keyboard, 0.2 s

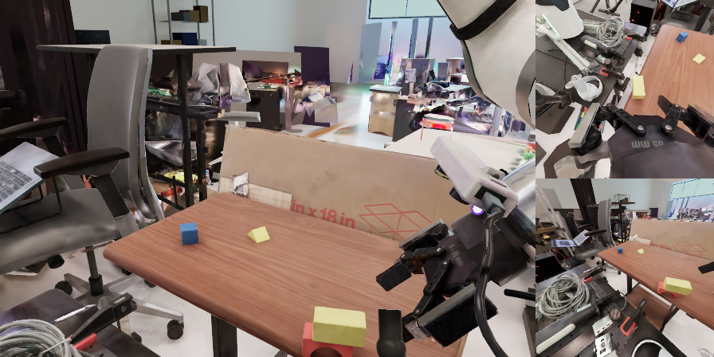R 129 286 354, -70 70 13, 19 0 98, 88. Camera 369, 0 34 94, 100 0 0

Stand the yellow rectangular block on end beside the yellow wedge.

> a7 f5 w4
